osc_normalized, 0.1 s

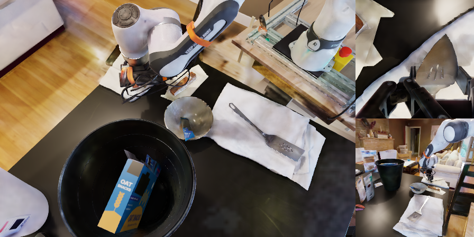R 552 -363 33, -13 -17 -98, 81 -58 -1, 58. Camera 816 124 737, -30 -34 -89, -74 67 0

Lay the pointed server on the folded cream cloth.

[-0.001, -0.002, -0.011, 0.000, 0.000, 0.000, 0.60]
